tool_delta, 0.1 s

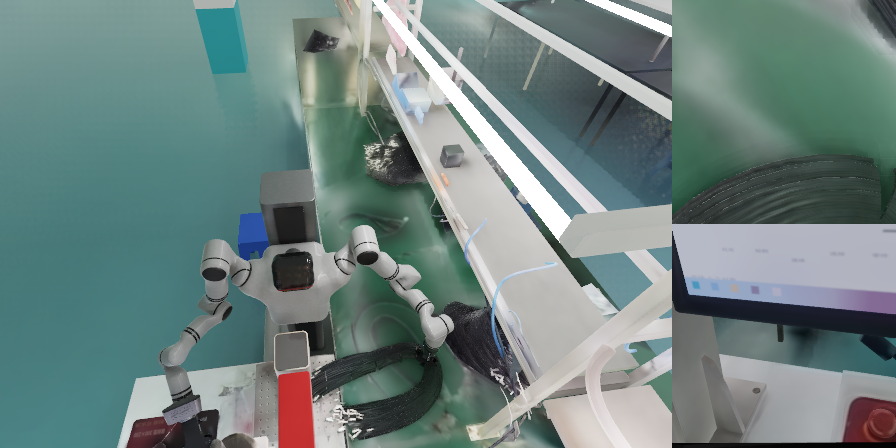R -398 1205 169, 32 60 -74, -92 1 -39, 66. L 335 1298 499, 2 100 3, 88 0 -48, 0. Camera 1341, 0 72 69, 100 0 0

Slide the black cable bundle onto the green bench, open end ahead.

L536492502501504492500
